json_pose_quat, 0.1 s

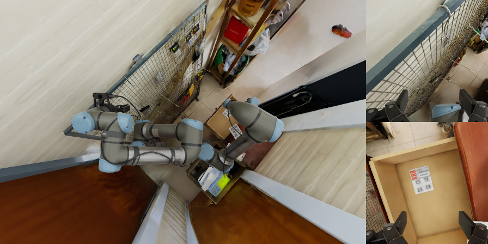R 368 -596 272, 0 0 -100, -82 -57 0, 87. L 259 285 811, 47 0 -88, 0 -100 0, 88. Camera 64 -77 1578, 14 0 -99, 3 -100 0
{"right": {"position": [0.368, -0.596, 0.272], "rotation": [0.002, 0.887, -0.462, -0.001], "gripper": 0.087}, "left": {"position": [0.259, 0.285, 0.811], "rotation": [0.001, -0.970, 0.000, -0.243], "gripper": 0.088}}

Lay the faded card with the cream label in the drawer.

{"right": {"position": [0.293, -0.593, 0.278], "rotation": [0.002, 0.822, -0.569, 0.000], "gripper": 0.088}}
